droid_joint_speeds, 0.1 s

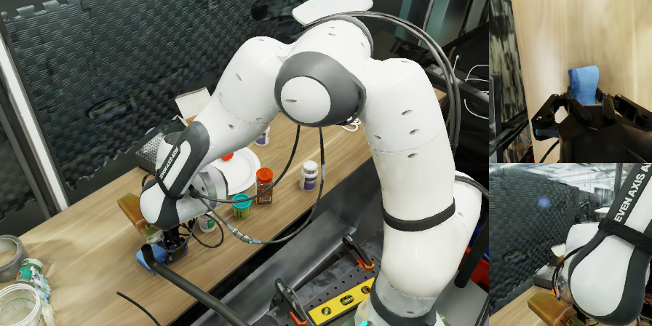R joints 21 29 12 -131 27 164 93, 451 308 18, -1 26 -97, 100 5 0, 54. Camera -209 529 995, 58 -41 -71, -58 -82 0

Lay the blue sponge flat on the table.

[-0.02, 0.01, 0.02, 0.01, 0.01, 0.04, -0.02, 0.75]
